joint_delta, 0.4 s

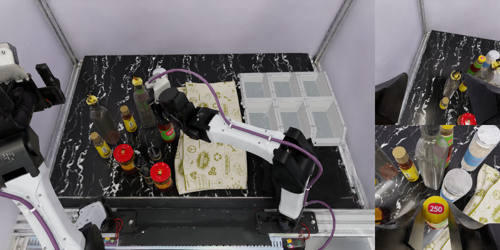R joints 57 105 87 -9 15 6, 329 122 207, 69 57 -44, 65 -76 4, 32. L joints 25 57 100 -55 13 3, 230 380 463, 96 21 -20, 22 -98 1, 86. Camera -177 6 953, 51 2 -86, 0 -100 -2

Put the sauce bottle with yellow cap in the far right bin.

R505463584414508505468
